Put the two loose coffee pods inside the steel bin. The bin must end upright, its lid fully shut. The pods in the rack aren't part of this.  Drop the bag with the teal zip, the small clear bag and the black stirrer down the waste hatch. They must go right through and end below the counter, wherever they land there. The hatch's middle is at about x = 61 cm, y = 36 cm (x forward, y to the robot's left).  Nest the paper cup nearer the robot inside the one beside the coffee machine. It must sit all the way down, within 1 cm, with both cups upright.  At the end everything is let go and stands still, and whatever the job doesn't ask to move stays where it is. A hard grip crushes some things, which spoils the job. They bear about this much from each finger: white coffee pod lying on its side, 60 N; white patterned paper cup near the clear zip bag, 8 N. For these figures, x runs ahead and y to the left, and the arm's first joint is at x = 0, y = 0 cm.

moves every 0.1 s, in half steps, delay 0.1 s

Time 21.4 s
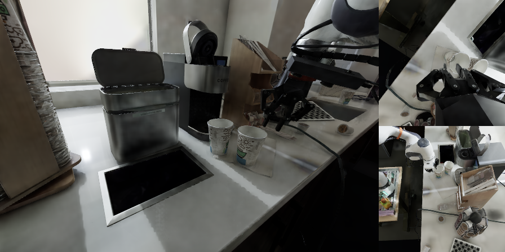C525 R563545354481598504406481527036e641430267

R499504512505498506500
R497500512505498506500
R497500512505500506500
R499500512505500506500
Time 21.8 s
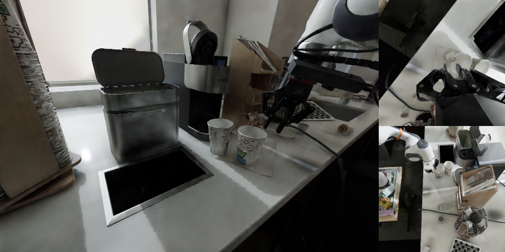C525 R564546355481598504406480526036e641430267

R499502510503500506500
R502502504
hold
hold
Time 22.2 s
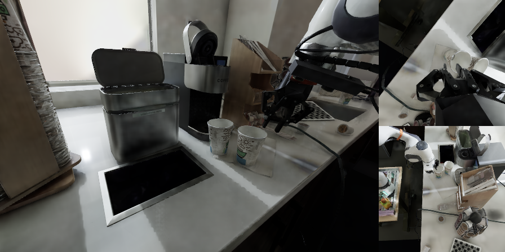C525 R564546356478597506406477526036e641430267

hold
hold
hold
hold
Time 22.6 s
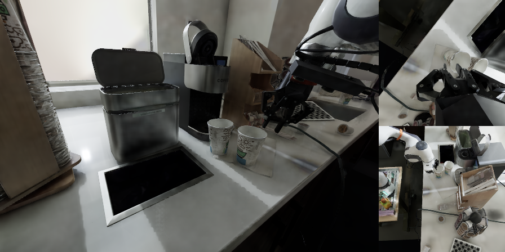C525 R564546356478597506406477526036e641430267

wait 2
R496516500
R492532499
R488548499
R484562499
R482558500
R482550502
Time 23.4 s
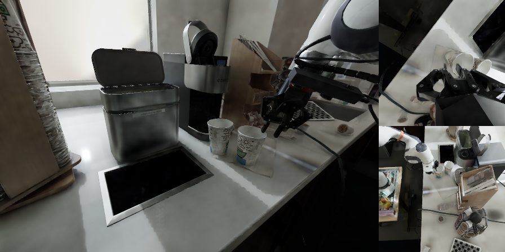C525 R563551355477597506407476527036e640430268

R484532505
R486520505
R486512505500498498471
R486508503500498498471
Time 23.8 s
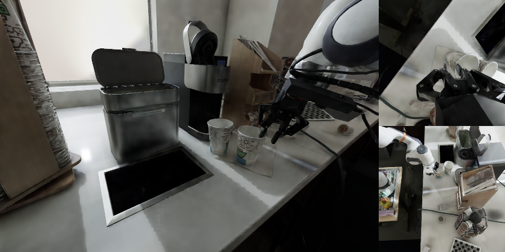C525 R563555355478597506406477527035e637430271

R486508503500498500474
R488508505500498500484
R488508505501498506494
R489506507503498512500
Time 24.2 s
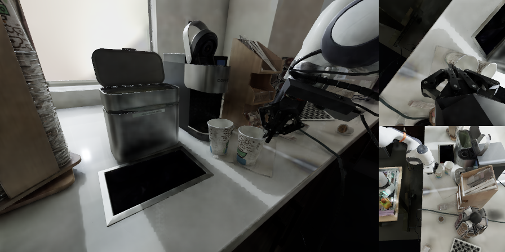C525 R562556354478597506406477526007e637430271

R493502507503500516500
R498500504504500518500
R500498500504500518500
R500494496505498516500
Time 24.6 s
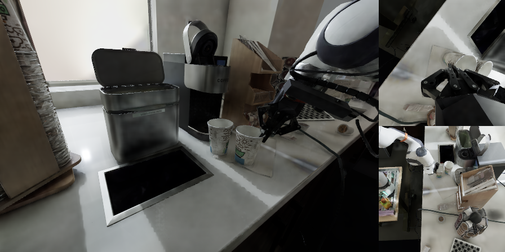C525 R560556356470595508409469526007e636431272

R501486494505498514500
R501478494505498514500
R501464492505500514500
R501452492505500512500
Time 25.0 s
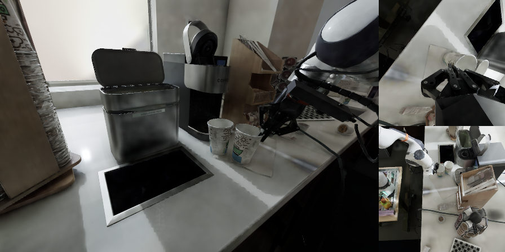C525 R559556357464593510411462525007e637430272

R507432487503500508500
R515416483500498504500
R524388472494516496500
R531364465491534487500
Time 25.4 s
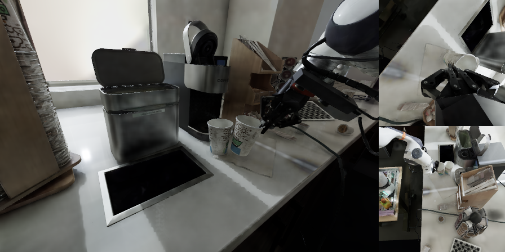C525 R558548357460591512412458524007e641430267

R529346462488554479500
R525340460488566475500
R491372485488572477500
R459406513490574479500
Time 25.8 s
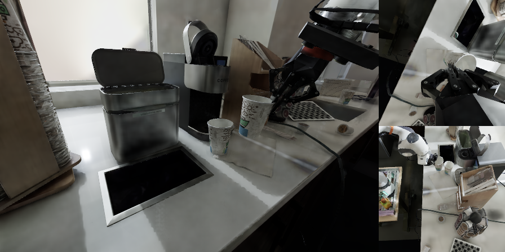C525 R558524352471594516420467550007e646431254

R424458544491564483500
R402500568493556487500
R401524576493544489500
R407530576493538491500
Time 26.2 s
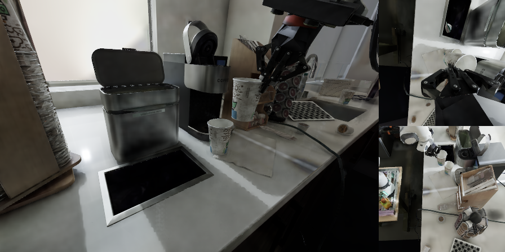C525 R547518354479595521434470569007e640431255

R428522568497530494500
R447510558498524496500
R470500542500516496500
R487494529502510496500
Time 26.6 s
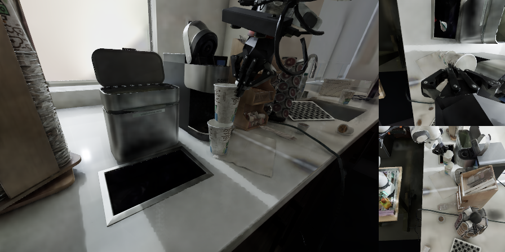C525 R536523361483597520442474577007e631431267

R500490520502508496500
R507490515502506496500
R509490513502506496500
R509492513503506494500
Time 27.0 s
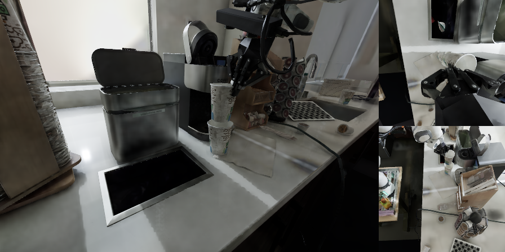C525 R534523363483596520444474579007e629431270

R509494511503504494500
R508498505
R504500500
hold
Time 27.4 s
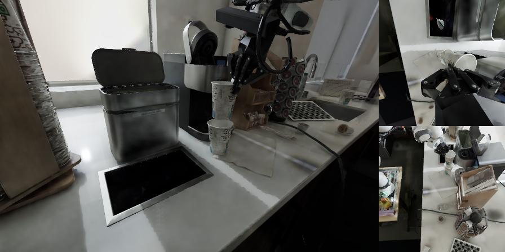C525 R535522365485596522445473579007e629431270

hold
hold
hold
hold
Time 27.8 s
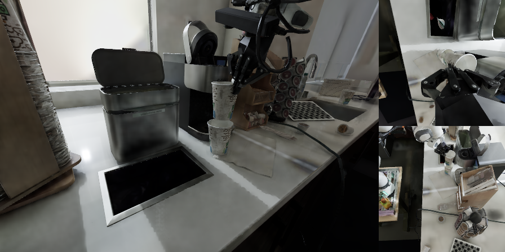C525 R535522365486597521445474579007e629431271

hold
R500518498502500502500
R502536496506500504500
R502560496506500504500
R502580498506500504500
R502588498504500504500
R500588500504500504500
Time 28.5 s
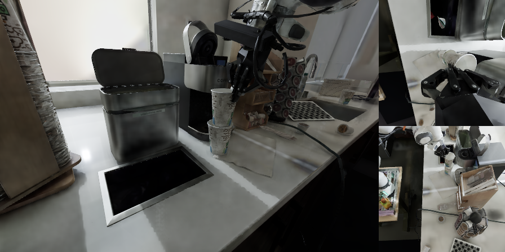C525 R535529364486597522445474579007e628431272

R500576500504500504500
R500562500506500504500
R500548498506500504500
R500538498505500506500
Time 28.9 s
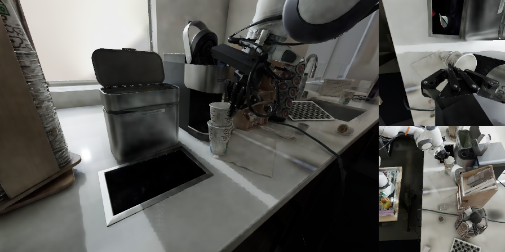C525 R535540364486597521445474579007e626432277

R502524498503500506500
R502514498504500504500
R502508498506500504529
R502504498506500504529
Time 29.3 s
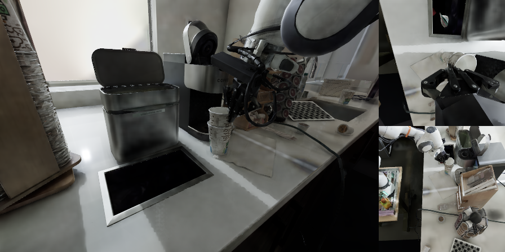C525 R535544364486597521445474579010e625433278

R502504498506500504526
R502504498504500504516
R504504498504500504507
R506502499
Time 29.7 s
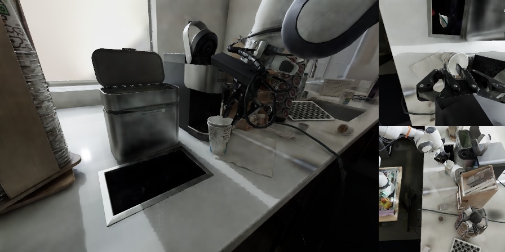C525 R534544364484596522445473579036e625433278

R506498499
R506496499
R504494498
R502494498
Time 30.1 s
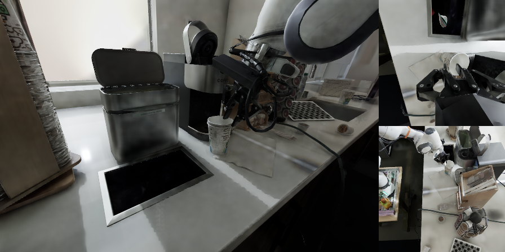C525 R535545364483596523445471579036e625433278

R502496498
hold
hold
hold
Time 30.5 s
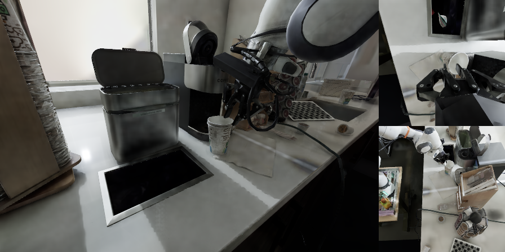C525 R535544364483596524445471578036e626432277

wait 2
R508476497
R517450491
R554436499496494498537
R592430506493486493537
R635450521491478489534
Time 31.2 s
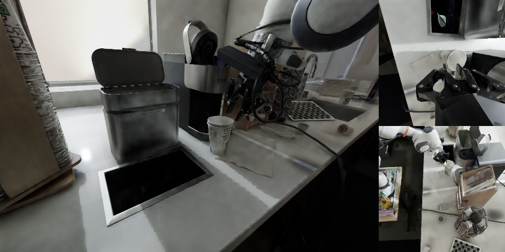C525 R539539365483596524445471579043e628431274

R662472534489472487524
R673492543487468485515
R675504547485464485506
R668510554483464487500
